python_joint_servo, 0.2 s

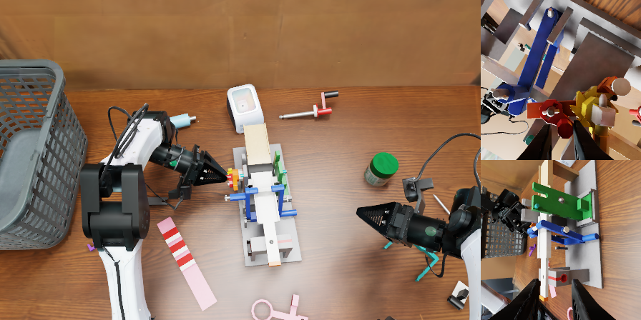R joints -30 73 49 -65 -63 -16, 249 -220 200, 47 75 -46, 3 -54 -84, 27. L joints -2 134 104 -83 64 -103, 381 84 127, -21 -89 -40, 82 6 -57, 17. Camera 20 36 866, 48 0 -88, -2 -100 -1
right.servo_j([-0.530, 1.275, 0.861, -1.131, -1.103, -0.286])
right.gripper.move(0.027)
left.servo_j([-0.027, 2.330, 1.810, -1.457, 1.120, -1.798])
left.gripper.move(0.017)

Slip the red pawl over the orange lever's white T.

left.servo_j([-0.027, 2.324, 1.809, -1.459, 1.130, -1.799])
